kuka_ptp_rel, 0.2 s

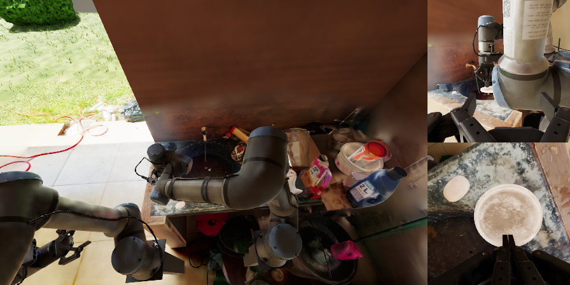R joints -23 -114 -100 -55 90 -88, 355 207 82, 1 3 -100, 43 90 3, 2. L joints 23 -106 -117 -137 83 179, 100 492 208, 50 -87 0, -87 -50 1, 87. Camera -88 -27 972, 62 -3 -78, -7 -100 -2

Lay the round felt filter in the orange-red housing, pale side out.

R: PTP_REL {A1 -7.87, A2 6.31, A3 0.85, A4 -7.51, A5 -0.03, A6 5.80}
R: GRIP(0.1)
L: GRIP(87.6)
